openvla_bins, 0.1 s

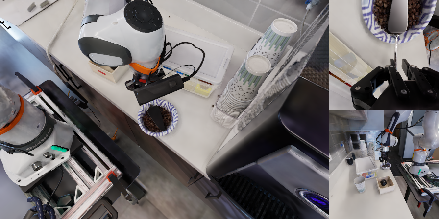R -69 -77 649, -8 28 96, -90 39 -19, 22. Camera 636, -1 -46 -89

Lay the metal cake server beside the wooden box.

128 130 133 128 128 128 63
